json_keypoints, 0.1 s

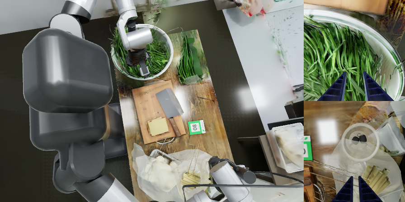R 463 -367 217, 21 -1 -98, -6 -100 0, 11. L 212 245 156, -5 2 -100, -97 -22 4, 30. Camera 212 -190 1057, 5 23 -97, 98 -19 0
{"right": {"points": [437.4, -365.5, 334.2, 463.9, -351.5, 217.0, 462.0, -382.3, 216.9]}, "left": {"points": [218.0, 242.4, 275.5, 188.0, 239.0, 156.7, 236.4, 250.1, 154.6]}}

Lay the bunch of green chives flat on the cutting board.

{"right": {"points": [437.5, -365.6, 334.1, 464.0, -352.1, 216.9, 462.1, -382.2, 216.9]}, "left": {"points": [214.6, 264.2, 275.7, 187.7, 256.0, 156.4, 233.9, 274.5, 155.1]}}
